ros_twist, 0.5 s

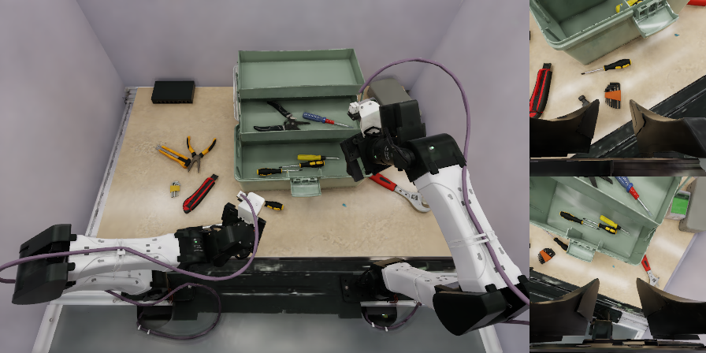R 268 -238 248, 57 18 -80, 42 -90 10, 72. L 155 52 92, 72 -40 -56, -48 -88 1, 61. Camera -109 12 864, 48 0 -88, 0 -100 0

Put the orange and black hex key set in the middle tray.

right_twist: {linear: {x: 0.002, y: -0.003, z: 0.001}, angular: {x: 0.00, y: -0.01, z: -0.01}}
right_gripper: {position: 0.073}
left_twist: {linear: {x: 0.018, y: -0.005, z: -0.072}, angular: {x: 0.01, y: 0.00, z: -0.01}}
left_gripper: {position: 0.062}
